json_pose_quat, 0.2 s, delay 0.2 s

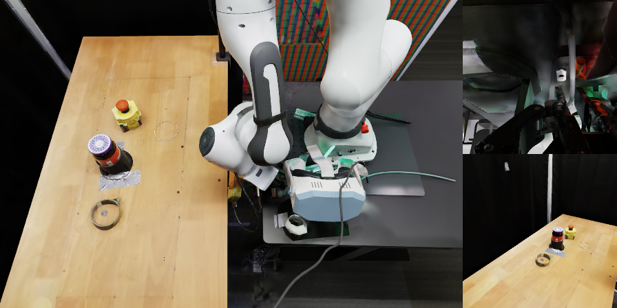R 111 155 24, -70 -1 -71, 0 -100 2, 18. Camera 266 491 865, 3 -45 -89, -100 -6 0
{"arm": {"position": [0.111, 0.155, 0.024], "rotation": [0.007, 0.926, -0.004, -0.378], "gripper": 0.018}}

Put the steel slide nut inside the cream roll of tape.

{"arm": {"position": [0.113, 0.160, 0.024], "rotation": [0.000, 0.925, -0.004, -0.380]}}
